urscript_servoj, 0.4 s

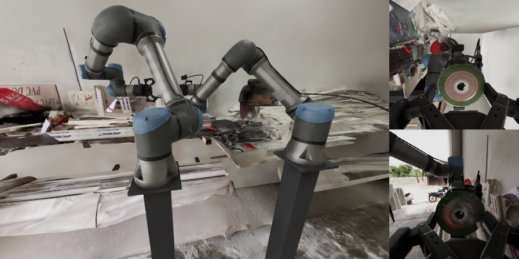R joints -43 -137 -88 44 128 -1, 526 294 290, 9 100 0, 100 -9 0, 85. L joints -53 -122 -80 -158 42 89, 524 291 291, -8 -100 0, 0 0 100, 87. Camera -453 258 312, 94 -18 -29, -19 -98 -1
servoj([-0.7550, -2.3837, -1.5284, 0.7684, 2.2396, -0.0148]) # right
rq_move(6) # right
servoj([-0.9236, -2.1235, -1.4028, -2.7618, 0.7299, 1.5543]) # left
rq_move(1) # left

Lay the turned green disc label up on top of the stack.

servoj([-0.8008, -2.3241, -1.6324, 0.7839, 2.2716, -0.0291]) # right
rq_move(35) # right
servoj([-0.8877, -2.1561, -1.3480, -2.7813, 0.7663, 1.5539]) # left
rq_move(0) # left
